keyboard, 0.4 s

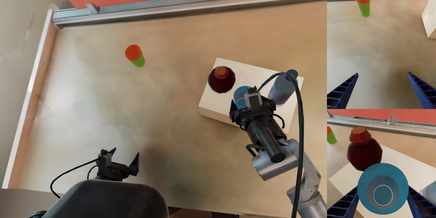R 98 813 289, -20 50 84, 97 0 23, 80. L -368 870 121, 21 55 81, 97 -3 -22, 103. Camera 993, -23 92 31, 97 24 0

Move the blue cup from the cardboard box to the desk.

R> a1 r14 s6 e1 x18
